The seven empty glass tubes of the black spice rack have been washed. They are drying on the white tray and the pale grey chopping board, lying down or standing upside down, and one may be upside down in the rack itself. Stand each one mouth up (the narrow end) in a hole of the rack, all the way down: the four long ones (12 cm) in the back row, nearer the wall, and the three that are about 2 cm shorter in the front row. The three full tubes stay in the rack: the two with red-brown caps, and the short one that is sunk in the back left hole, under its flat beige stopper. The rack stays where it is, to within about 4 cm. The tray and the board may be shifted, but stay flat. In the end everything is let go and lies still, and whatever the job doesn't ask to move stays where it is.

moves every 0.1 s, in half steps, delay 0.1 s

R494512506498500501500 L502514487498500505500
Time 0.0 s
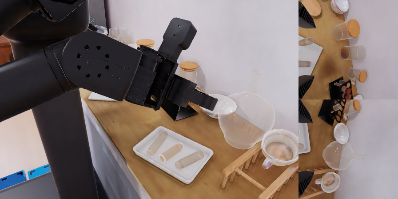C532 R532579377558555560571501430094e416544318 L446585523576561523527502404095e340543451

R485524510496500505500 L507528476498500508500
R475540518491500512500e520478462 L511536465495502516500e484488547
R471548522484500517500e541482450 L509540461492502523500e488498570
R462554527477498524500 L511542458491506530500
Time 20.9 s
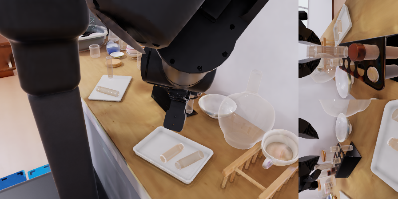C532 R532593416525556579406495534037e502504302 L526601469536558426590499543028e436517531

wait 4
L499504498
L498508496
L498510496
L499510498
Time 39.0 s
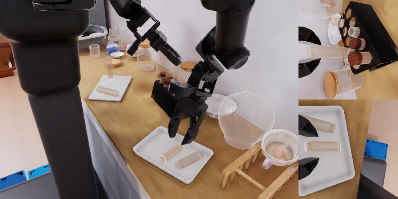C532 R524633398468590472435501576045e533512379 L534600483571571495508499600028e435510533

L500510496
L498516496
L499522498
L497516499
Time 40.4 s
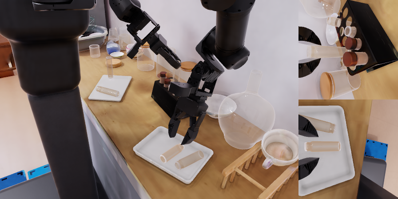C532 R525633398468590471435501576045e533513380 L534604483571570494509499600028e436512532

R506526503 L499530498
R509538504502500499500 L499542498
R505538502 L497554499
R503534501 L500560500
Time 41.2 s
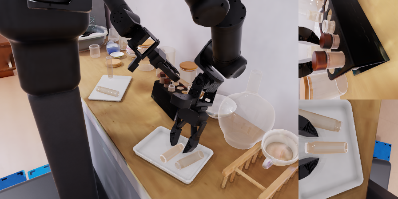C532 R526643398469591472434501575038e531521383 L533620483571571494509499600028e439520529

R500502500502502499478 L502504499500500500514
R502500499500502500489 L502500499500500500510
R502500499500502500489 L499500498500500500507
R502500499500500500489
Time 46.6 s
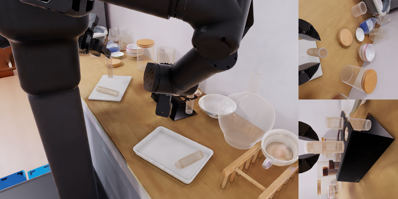C532 R530608462531543585406500534028e530526350 L447610528528564572593501463049e351557457

hold
R499510498 L502506508
R499518498 L506510515
R499536498 L511522526e509512543
R500550500 L516532534498498501500e514516551
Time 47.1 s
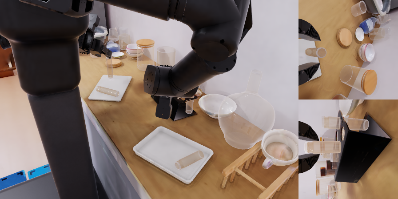C532 R530611462531543585406500534028e530527351 L448612531528564572593500464049e352559458

R500548500 L514540531
R502538499 L513540525
R502524499 L506530511
R502514499 L502518504e500498516
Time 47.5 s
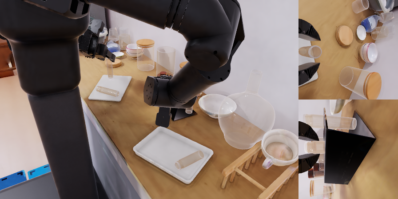C532 R530619462531543585406500534028e528533354 L450619536527564572593501464049e355562465

R500504500502500499514 L500510500499500498466e494494519
R500502500502500499511 L500504500498502501466
R500502500500500500508 L498504496498500501474
L496502497500500500489
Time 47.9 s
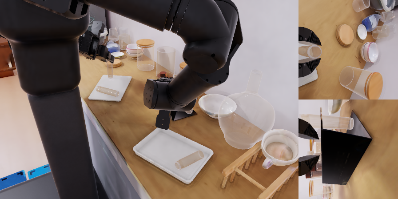C532 R530621462531542585406500534036e528534354 L451620537528565571593500464028e354561468

R500478500 L497502499500500500488
R500456500 L497504499498500501488
R501450488506502506514 L504494495491500496490
R491458475509502513514 L510484490484500491490
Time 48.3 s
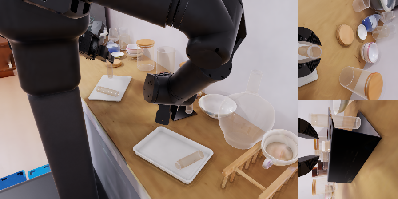C532 R529613463530541586406498534040e528530350 L451620536528566569593498464028e354561468

R471446450522504533510 L533484478468502479490e499498514
R457424432535506549500 L552488470453502468490e508504519
R446424416541508560500 L563492466450502466490
R436420414547508566500 L568494461447500465490
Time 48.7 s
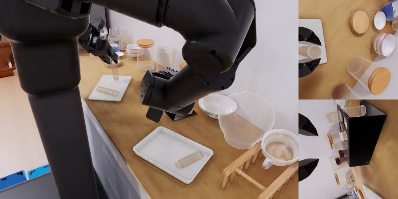C532 R523600453522530593411466532050e525528337 L459619529541577548590473467028e355562470

R436432428544508565500 L567498452444500464490
R437442443543508563500 L566494449444500464490
R457466475530504543500 L560490443444500464490
R475492500514502526500 L557484437444500464490
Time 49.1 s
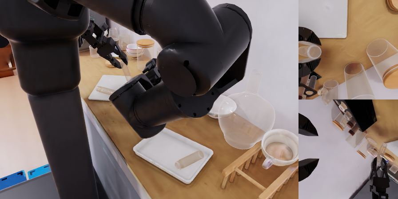C532 R510586439518506598441421516050e517530323 L475618514566575509575435489028e359565471

R490494507508502511500 L552478429444500464490
R495498503 L551472422444500464490e507504505
L551464409443502465490e505502504
L548460404444502467490
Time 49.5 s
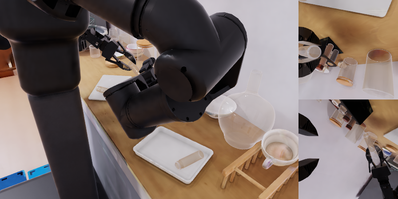C532 R508585440518503598445418513050e516532324 L486611497583552481555419521028e362567470

L550452394444502467490
L553446387445502466490
L553450396456502474490e517510489
L552458406466502480490e513508500
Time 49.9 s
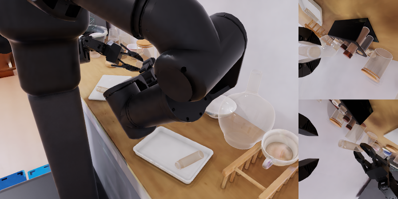C532 R508585440518503598445418513050e516532324 L496601478591524467538421548028e366569466

L535474438483502489490
L520488466491502496490
L510494490e499500514
L505498497e495498516
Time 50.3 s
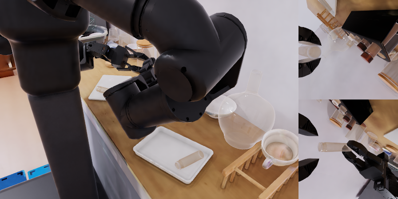C532 R508585440518503598445418513050e516532324 L502597467592513464533425558028e368571466

hold
hold
L501496502
L501496502
hold
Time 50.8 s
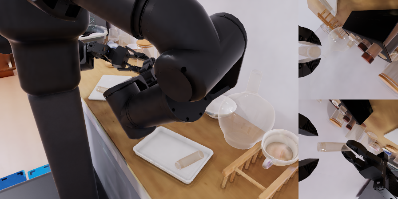C532 R508585440518503598445418513050e517532324 L502597466592512463533425558028e367570468

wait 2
R503500514
R504502529
R509502550
R513502563 Le491494525
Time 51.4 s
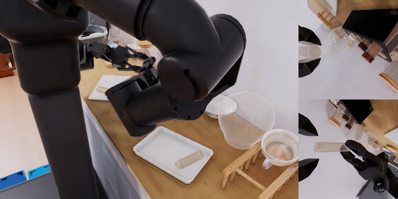C532 R509586446519504598445417513050e518534328 L502597466592512464533425558028e367570468

R512498548 Le490492528
R507498526 L498502496
R503502510500500500466
R500500504500500500466
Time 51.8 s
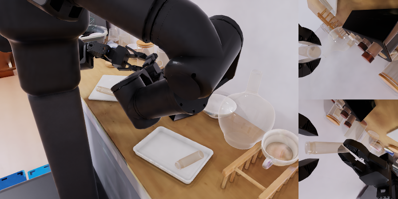C532 R511586453519503598445417513042e520536333 L502596466592512463533425558028e366570471

R500500500500500500474
R500500500500500500489 Le494494519
R500500500500500500489 Le493494517
R500500500500500500489
